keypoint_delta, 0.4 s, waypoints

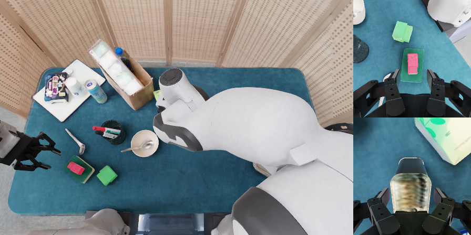R 57 778 274, 20 98 -8, 35 0 94, 74. L -442 701 105, 40 88 -23, -48 -1 -88, 46. Camera 855, 1 93 36, 100 -2 0

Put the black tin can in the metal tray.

R500499498505500504501500496 L500500500502500504498500496
